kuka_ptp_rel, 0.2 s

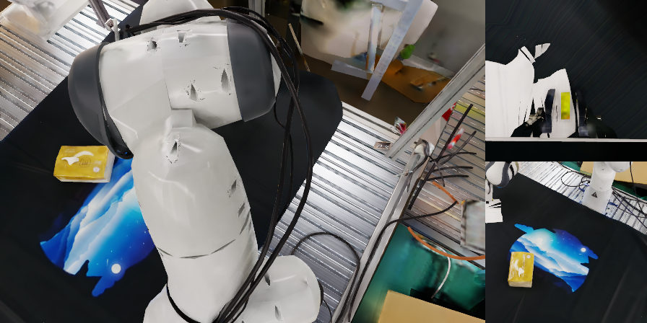R joints -41 30 -11 -129 28 169 15, 474 332 15, 15 14 -98, 68 -73 0, 24. Camera 12 -28 859, 33 25 -91, 55 -83 -3

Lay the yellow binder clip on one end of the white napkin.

PTP_REL {A1 2.48, A2 -4.00, A3 -3.09, A4 -1.29, A5 -2.42, A6 -2.88, A7 1.33}
GRIP(32.9)
